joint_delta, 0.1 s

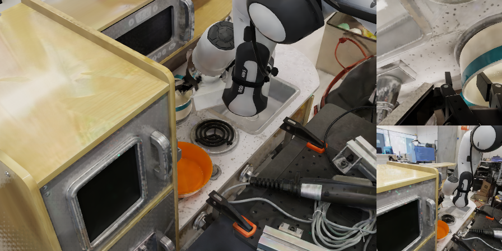R joints 1 71 -22 -93 -33 195 58, 699 -164 137, 48 -20 -86, 40 92 1, 39. Camera 34 556 991, 48 -51 -71, -73 -68 0

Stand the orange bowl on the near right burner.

R501498498498498496500499
